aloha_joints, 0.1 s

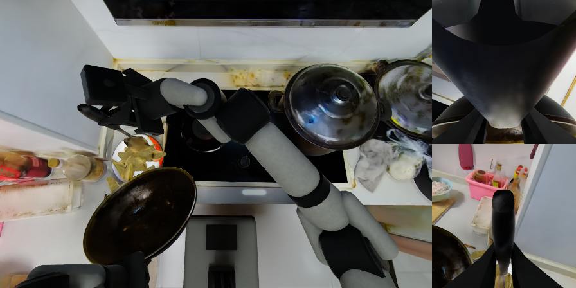R joints -55 2 -34 -84 26 24 -62, 479 237 449, -18 93 -30, 96 24 17, 14. L joints -106 90 -98 -125 14 -43 -88, 183 191 332, -28 -11 -95, -39 92 1, 31. Camera 351 39 763, 25 0 -97, 1 -100 0
[-1.852, 1.567, -1.705, -2.186, 0.243, -0.758, -1.536, 0.34, -0.965, 0.038, -0.595, -1.474, 0.450, 0.419, -1.089, 0.16]

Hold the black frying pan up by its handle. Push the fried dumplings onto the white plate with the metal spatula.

[-1.875, 1.586, -1.701, -2.202, 0.271, -0.752, -1.571, 0.01, -0.986, 0.135, -0.569, -1.549, 0.445, 0.424, -1.067, 0.00]
